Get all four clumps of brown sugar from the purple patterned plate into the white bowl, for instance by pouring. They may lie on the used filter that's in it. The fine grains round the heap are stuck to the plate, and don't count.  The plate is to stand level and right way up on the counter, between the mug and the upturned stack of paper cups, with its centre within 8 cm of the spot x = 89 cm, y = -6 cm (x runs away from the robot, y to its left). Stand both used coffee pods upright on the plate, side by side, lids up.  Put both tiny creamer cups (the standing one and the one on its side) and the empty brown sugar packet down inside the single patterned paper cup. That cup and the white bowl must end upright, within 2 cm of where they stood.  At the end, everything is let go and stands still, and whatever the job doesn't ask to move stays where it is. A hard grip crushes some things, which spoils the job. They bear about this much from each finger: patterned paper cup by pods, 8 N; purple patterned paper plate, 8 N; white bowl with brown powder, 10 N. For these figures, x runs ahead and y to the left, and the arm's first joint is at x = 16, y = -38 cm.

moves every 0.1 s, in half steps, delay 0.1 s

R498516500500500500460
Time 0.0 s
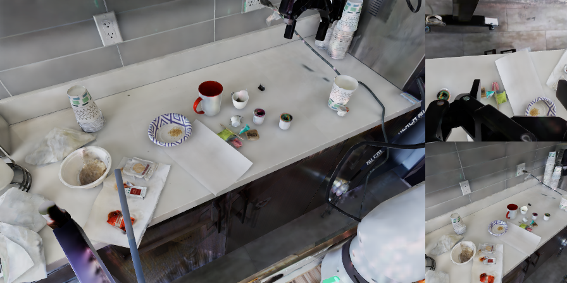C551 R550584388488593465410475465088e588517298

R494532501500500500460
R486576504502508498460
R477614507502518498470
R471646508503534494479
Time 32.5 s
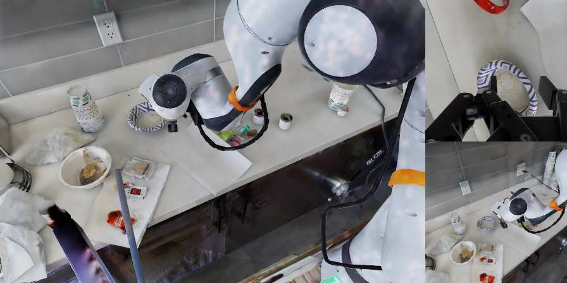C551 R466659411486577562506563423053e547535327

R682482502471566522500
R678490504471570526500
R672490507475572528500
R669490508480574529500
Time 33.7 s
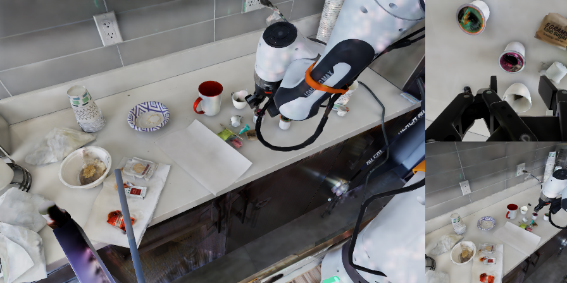C551 R545657421508591540413525459053e576522320

R657492515504576530500
R660492517506576529500
R662494519508572527500
R662496519509568525500
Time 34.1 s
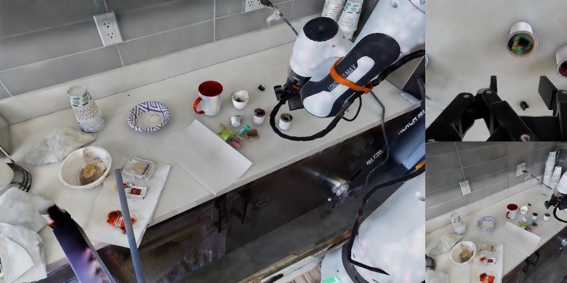C551 R569656424510592538401514493053e582521319

R660504521509562523500
R658514523511556523500
R657534525511546519500
R657552529512536513500
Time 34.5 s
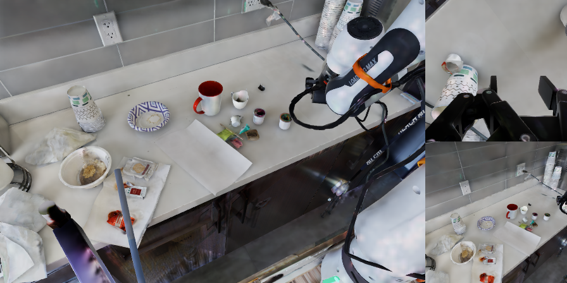C551 R594656426511591540403502523053e587522321

R641564528511524507500
R623572528508514501500
R589560528506508499500
R565548530
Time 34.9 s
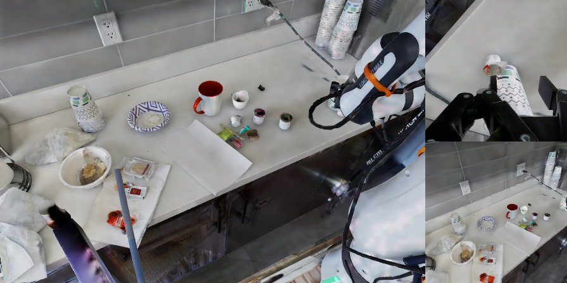C551 R612662427512589543406497533053e590525329

R536530529
R522518525
R513508522
R511506519
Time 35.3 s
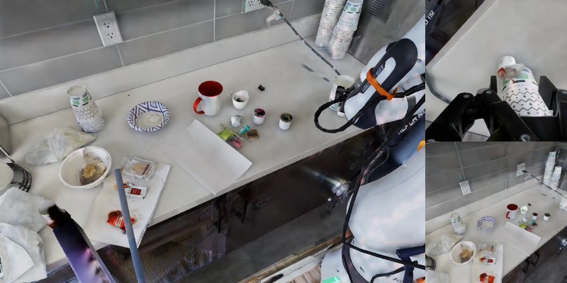C551 R619667429513589544406496534053e593529335

R512504517
R512506515
R512506513
R507506509
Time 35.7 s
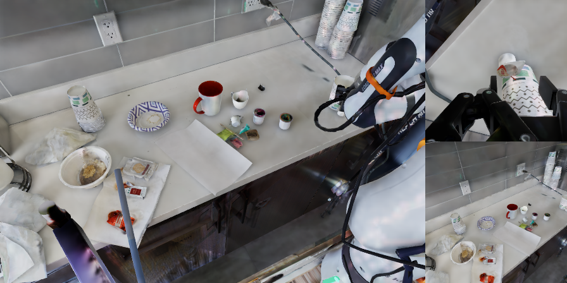C551 R619667430513588545406496535053e593529335

R505504505
hold
hold
hold
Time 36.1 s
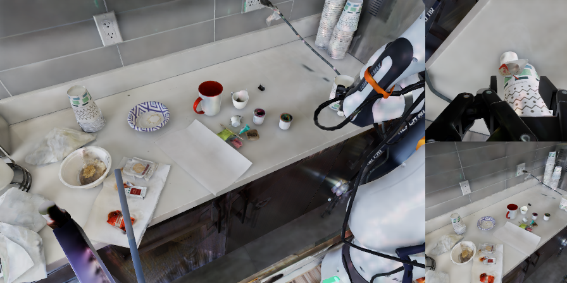C551 R620668431514588545407496535053e593530337

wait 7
R500512500496496501500
R500524502494492499500
R503542508492488499500
R506556515492484497500
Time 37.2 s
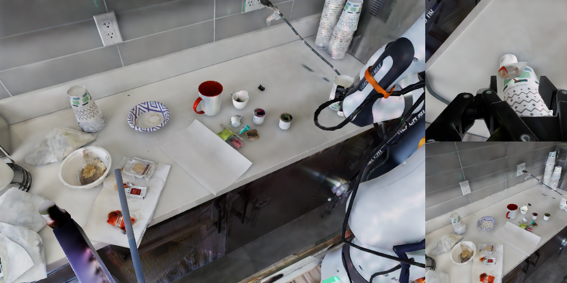C551 R620669431513589544406497534053e595531338

R509562523494486497500
R509560525494490499500
R508552527496494499500
R505542526
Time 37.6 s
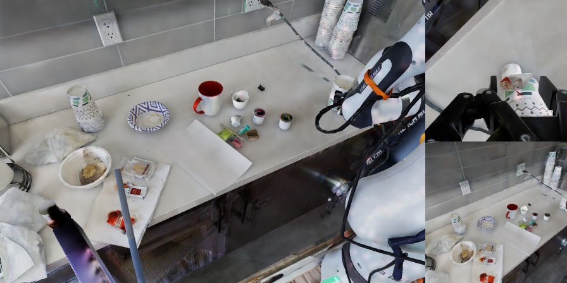C551 R621676433511590541405498530053e598534342

R505534524
R503530524
R503524524500496498500
R503520524
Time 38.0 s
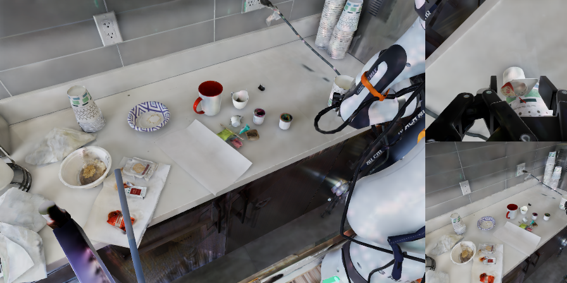C551 R622680435511591540404499529053e599537346

R503516520
R502514514
R501512508
R501512504
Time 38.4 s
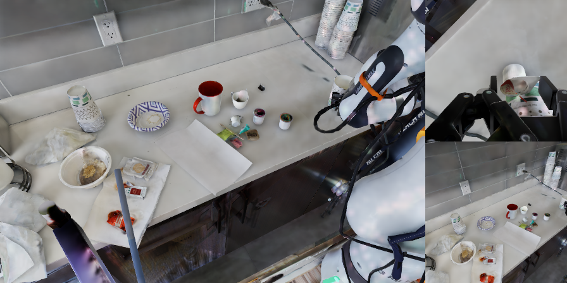C551 R622681437511591541404499529053e599539348

R501510504
R501510504
R500506502
hold
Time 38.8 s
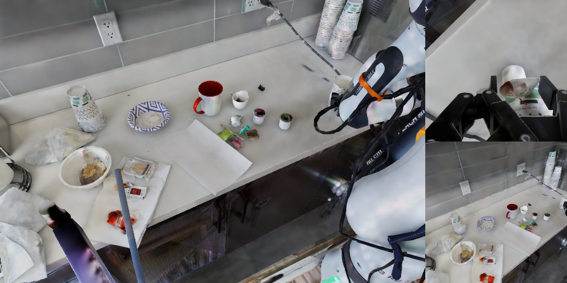C551 R622682438511591541404500527053e599540348

R500500500500500500460
R500498500502502500460
R502498500502502500460
R500498500500500500460
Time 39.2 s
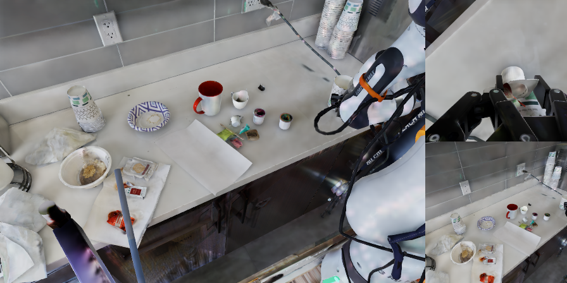C551 R622682438511591540404500527041e599540349

R498498500500500500460
R496498501500500500460
hold
hold
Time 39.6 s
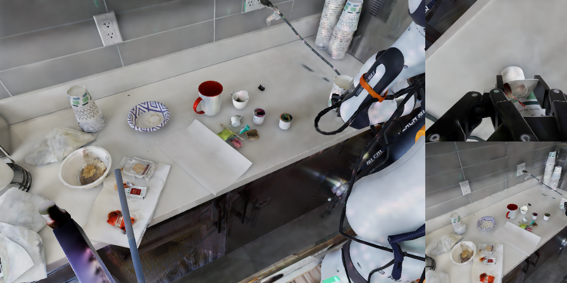C551 R622682438511591540404500527040e599540349

hold
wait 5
R499494492
R498488486
R497480478500502502490
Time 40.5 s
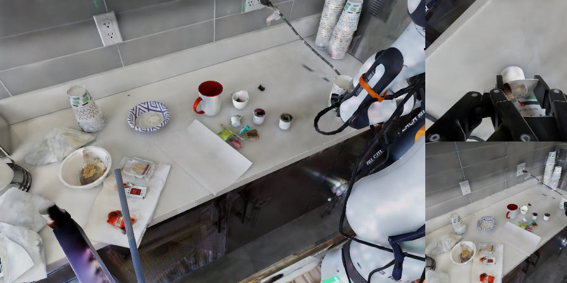C551 R622682438512591540404500527040e599540349

R496474472
R495452464
R494434458501504504490
R494420458496504503490
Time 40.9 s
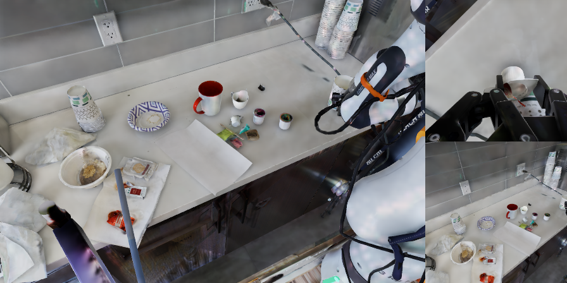C551 R622680437512590541404500528040e599538346

R495414460490502503490
R495410464486500502490
R500410470484496500490
R503404475480494499490
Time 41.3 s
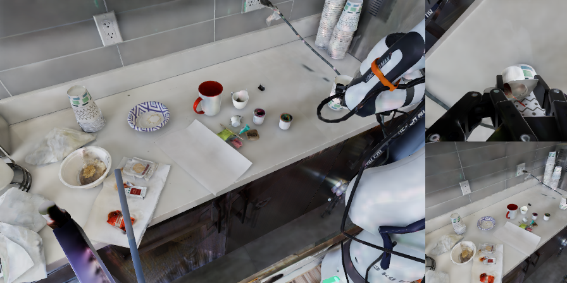C551 R621670435510592539405498530040e601532337

R499400480476494499490
R496396497470492500490
R494392515468492500490
R494406545468492500490
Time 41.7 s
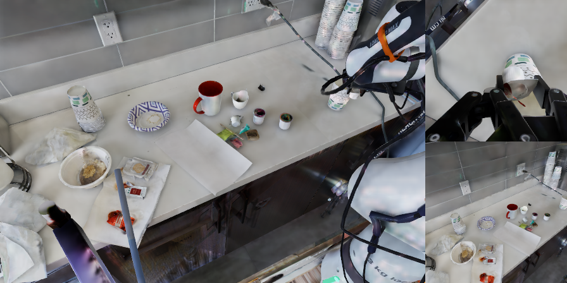C551 R622655434511596527404503529040e600525326

R495422569468492502490
R495462583474492503490
R493498596479492507490
R495530581485494506490
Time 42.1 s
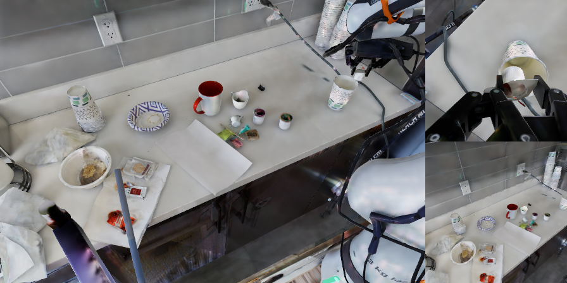C551 R622641441512598513404508527040e598526327

R500546563491494505490
R503540540494496503490
R503524522
R502510514
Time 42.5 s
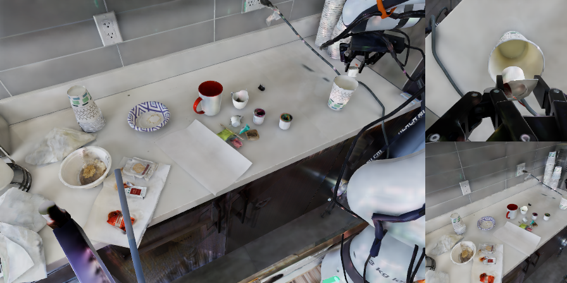C551 R621645449510599510403507525040e602531335

R501500508
R501500506
hold
R500504502
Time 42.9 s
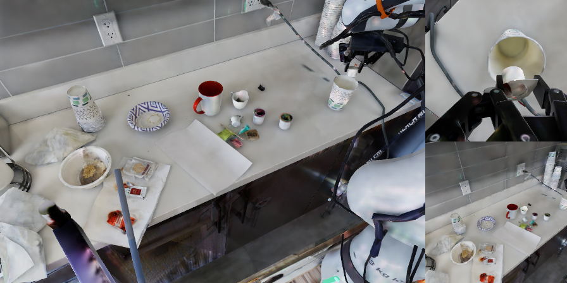C551 R621646450510599509403507525040e603532337

R500504502
R500504502
hold
hold
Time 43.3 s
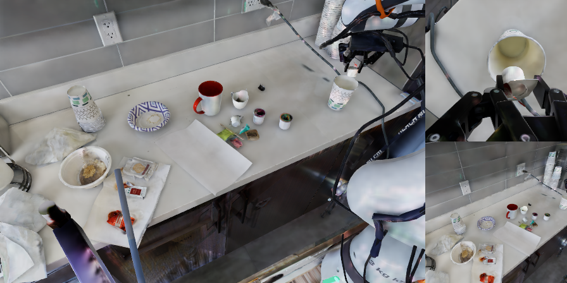C551 R621647451510599509403508524040e603532337

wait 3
R498514498498500502490
R496528497497498506490
R496550497493498509490
R496566499492498513490
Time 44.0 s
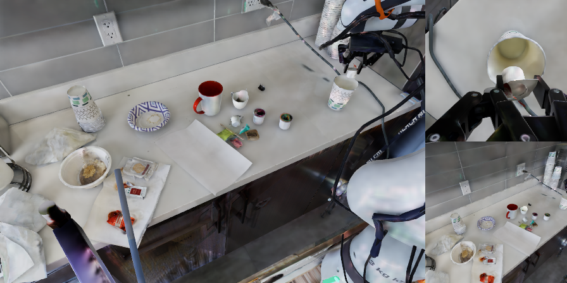C551 R621649450509599507403507524040e604533338

R496568503492498513490
R497566504494498513490
R495554507495500511490
R495544507497500510490
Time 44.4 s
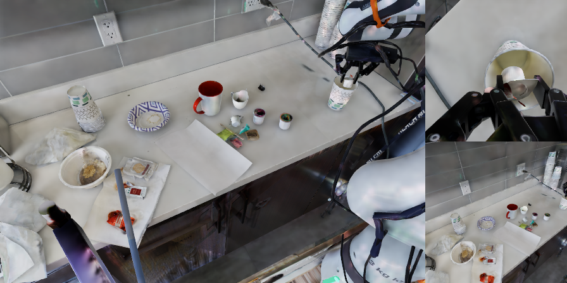C551 R621658449506600503403505524040e607537343

R493536509497500510490
R493534509497500510490
R493530507499500508490
R493528505499500508490
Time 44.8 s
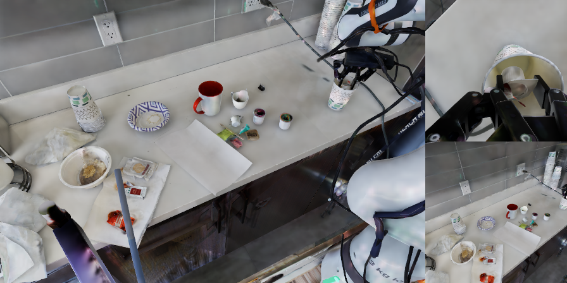C551 R621665450503600500403503525040e609541346

R493518505499500508490
R493508507501500508490
R493502507501500506490
R493498505501498506490
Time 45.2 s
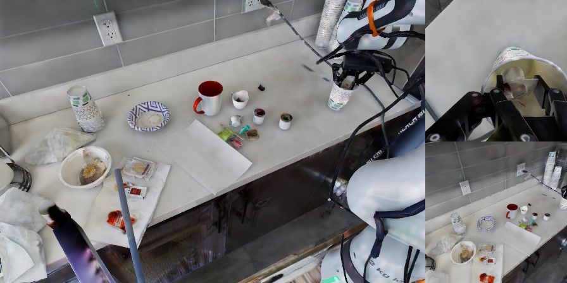C551 R621668450502600499403503525040e610543348

R492498503501498506490
R492498501501498506490
R494500501501500506514
R496500501501500504506
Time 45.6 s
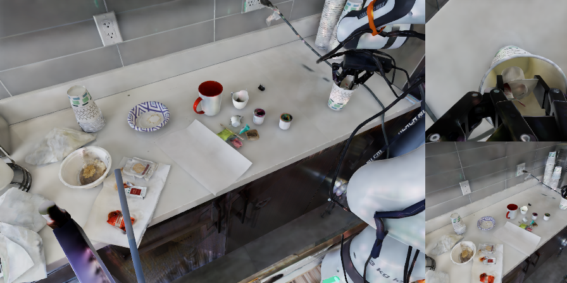C551 R621667450501600500403501524040e610543348

R498500500500500502506
hold
hold
hold
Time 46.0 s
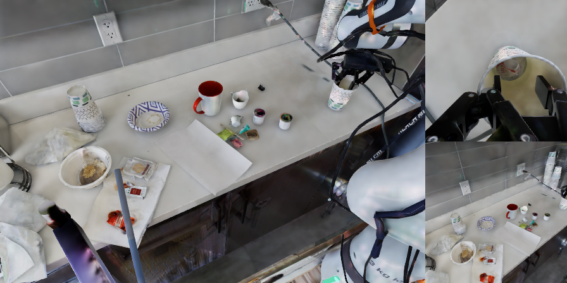C551 R620667450500600500403500524046e610543348

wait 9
R500490500502500498500
R500480500
R498454500505498495500
R498430498509498493500
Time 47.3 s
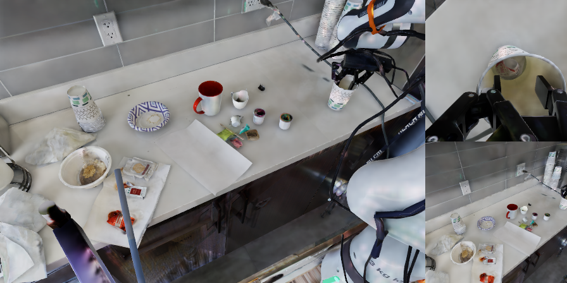C551 R620667451500600500403500524046e609542347

R472396486511498490526
R446374471511496490526
R402392449507496493524
R372416430505494495515
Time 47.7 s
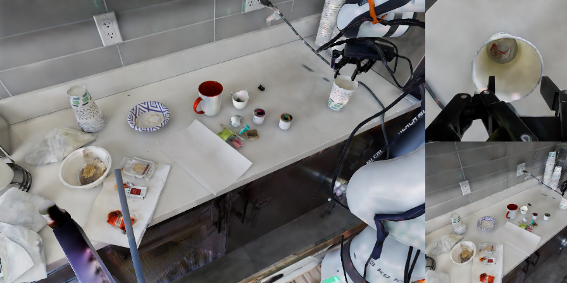C551 R616655453502600506402501522061e605537343

R352450419506494497506
R349474413508494497500
R352488417512494496500
R356494420516494496500
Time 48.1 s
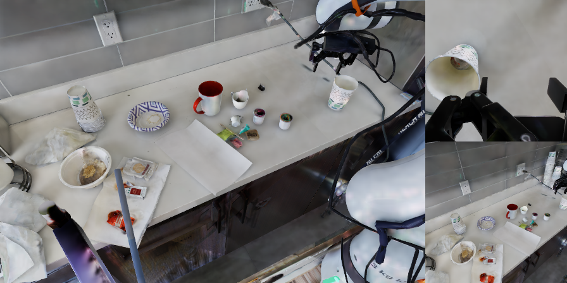C551 R597647448502600508402501517072e597529335

R358496422518492496500
R359496424520492495500
R361506424519492493500
R365518427519492491500
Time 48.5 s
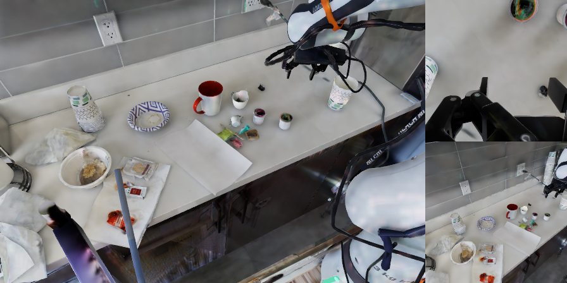C551 R573647440501599514401500512072e588525328

R378544434519492491500
R389568440519494491500
R417584453515496494500
R435596464510498497500
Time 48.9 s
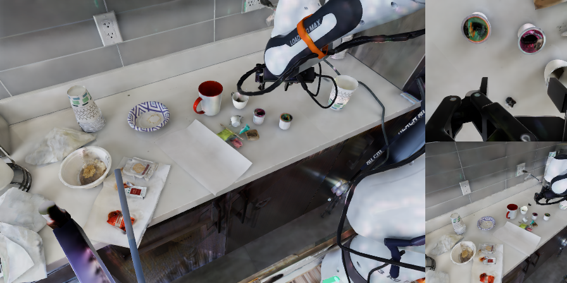C551 R549653430504597523400503507072e583524326

R459582479
R472564490
R483538496
R488516504
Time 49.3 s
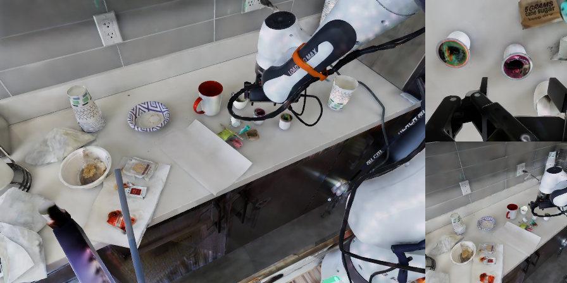C551 R543664426506597524400504506072e581527332

R491504505
R492500503
R492502501
R494502501
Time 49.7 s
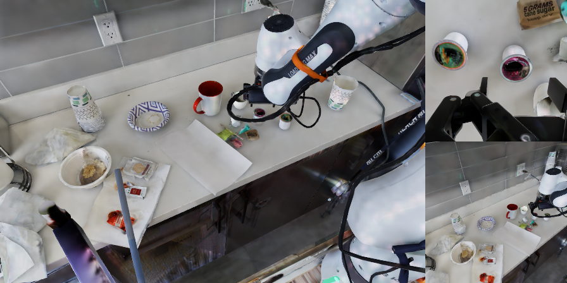C551 R543665426505597524400504507072e581528334

R494502499
R498502498
R499502496
R499502496
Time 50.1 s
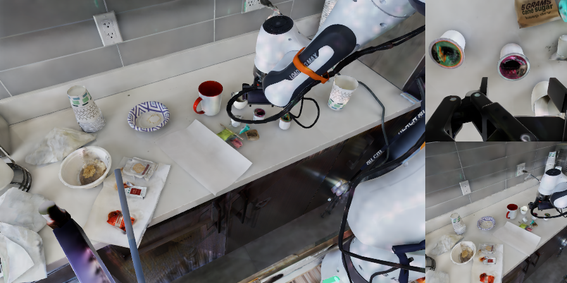C551 R542666427505596526400504506072e581528334

R501502496
R501500496
R501500496
hold
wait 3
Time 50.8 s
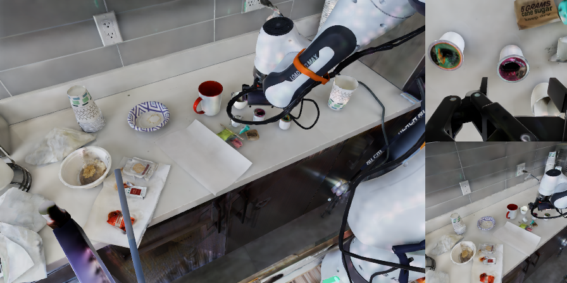C551 R542666426505596526400503506072e581528335

R501512504498500502500
R501526506494502503500
R501546508493504505500
R498562512489504506500
R494562519489504506500
R491556521491504505500
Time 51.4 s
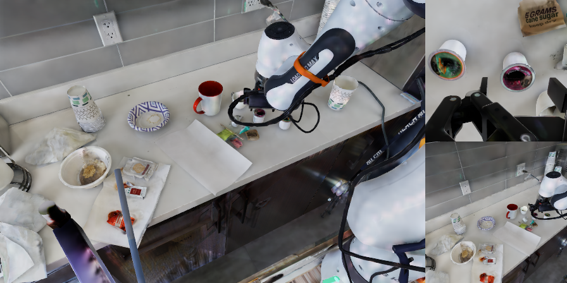C551 R543671425504597523400503508072e582530338

R489546524493504505500
R489540522495502505500
R489536520495502505500
R490532519494502503500
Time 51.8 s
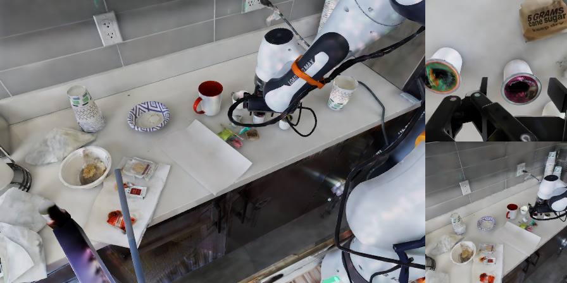C551 R543678427503598519400501509072e583534343

R490524517
R492516515
R492510513
R493506511
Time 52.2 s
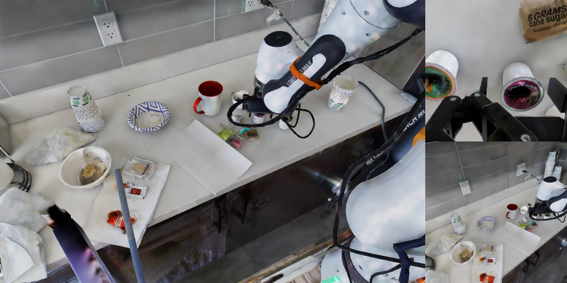C551 R543680427502598518401500510072e583536346

R493504511
R493504511
R495504509
R497504504
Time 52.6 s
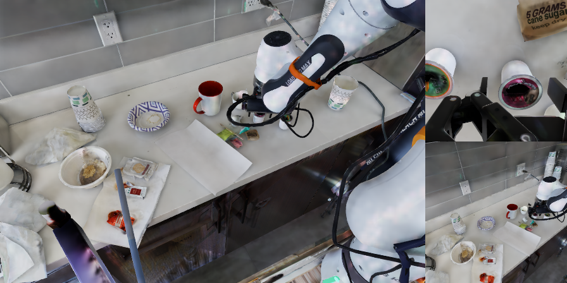C551 R542681428502598518401500510072e583537347

R500504502498500500460
R502502500498500500460
R502500498498500500460
R502498498500500498460
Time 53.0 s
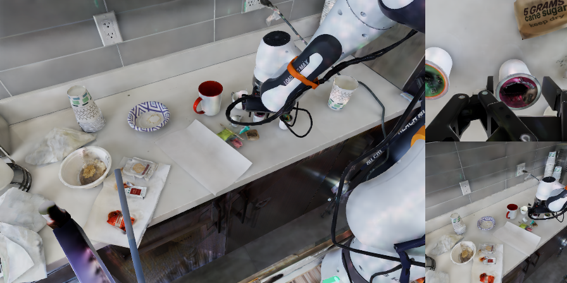C551 R542681429501598518401499511055e583537348

R502498498500498500460
R501498496500500500460
R502498498500500500460
R502498498500500500460
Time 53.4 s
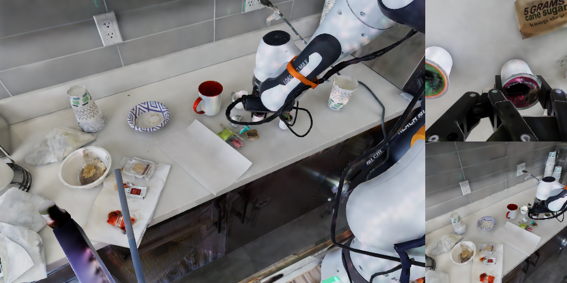C551 R542681429501598517401500510043e583537348

R502498498
R502498498
R502498498
R502498498
R502498498
R502498498
R502498498
R502498498
R502498498
R502498498
R502498498
R502498498
R501498496
R501498496
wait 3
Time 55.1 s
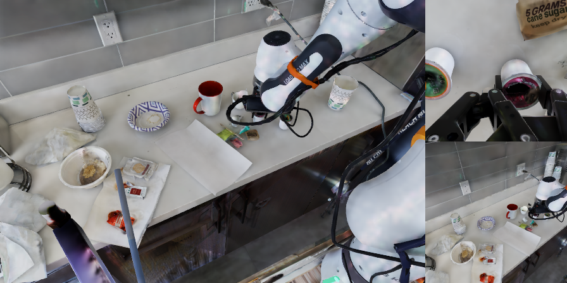C551 R542681429502599517401500510043e583537347

hold
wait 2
R498480502504498499490
R498464502506498499490
R496418501506498499490
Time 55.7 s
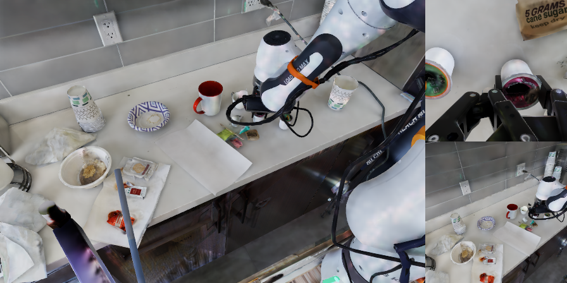C551 R542680429502598518400500510043e583536346

R492380497506498497490
R459368479504494497490
R428372461501490496490
R391414440499484496490
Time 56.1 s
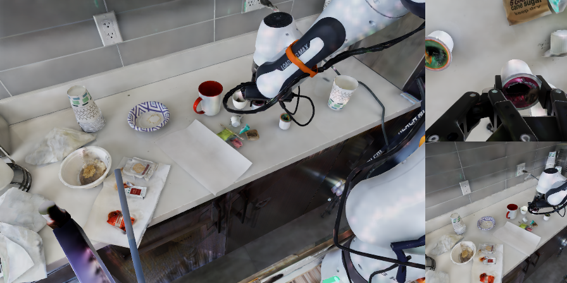C551 R538666429500598520400499508043e582530338

R368452431497478496490
R354484433498472498490
R348500438498470500490
R343506456498468500490
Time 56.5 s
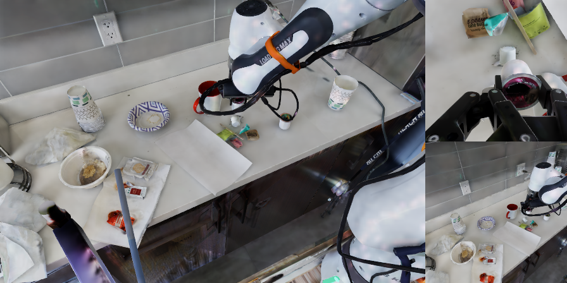C551 R518657418499598520400500495043e576526330

R335508474500464500490
R327512501502462500490
R321518522502460500490
R321526548502460500490
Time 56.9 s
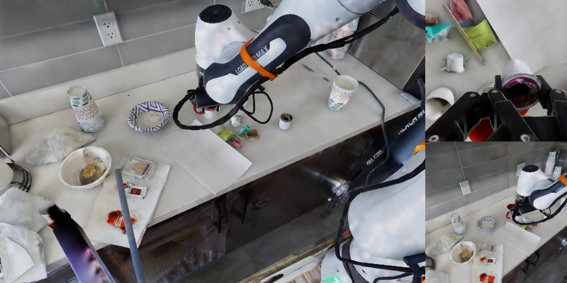C551 R498655410496598519402500479043e571527331

R321532566502460500490
R324538586502462500490
R326544600502464498490
R329548612504470497490
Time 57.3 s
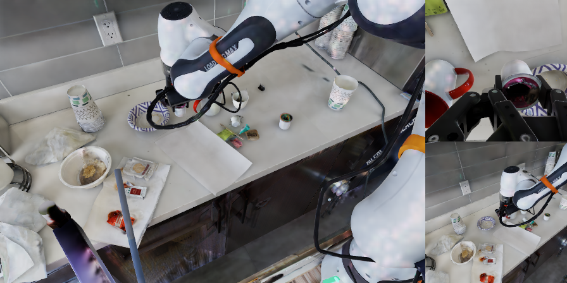C551 R470655414491598519410500457043e562538342

R330552616504474497490
R345556610504482497490
R359558604504490497490
R395558587504496497490
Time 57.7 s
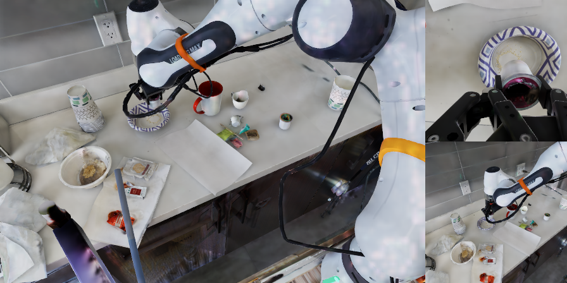C551 R448657424488598517416499445043e551554352

R427558570505500495490
R459550554505502495490
R480540543505502495490
R491530536507502495490
